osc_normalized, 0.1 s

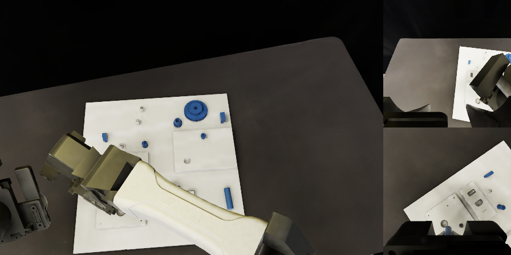R 348 112 84, 27 28 -92, 71 -70 0, 13. L 336 251 209, 71 0 -70, -1 -100 -1, 74. Camera 146 -1 754, 44 -11 -89, -25 -97 -1

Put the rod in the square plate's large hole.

[-0.005, 0.007, -0.009, 0.000, 0.000, 0.000, 1.00, 0.000, 0.000, 0.000, 0.000, 0.000, 0.000, -0.99]
